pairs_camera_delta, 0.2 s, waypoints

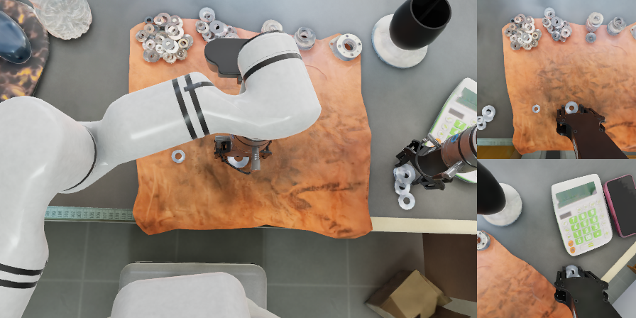R 301 21 728, -10 20 97, 65 75 -9, 36. L 1 -6 703, -10 21 97, 99 0 11, 46. Camera 698, 10 -20 -97

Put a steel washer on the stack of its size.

R: position x=-2 y=+0 z=+0 rotation rx=-0.3 ry=-0.1 rz=+0.4 grip=-6 | L: position x=+0 y=+0 z=+0 rotation rx=+0.0 ry=+0.2 rz=+0.0 grip=-2
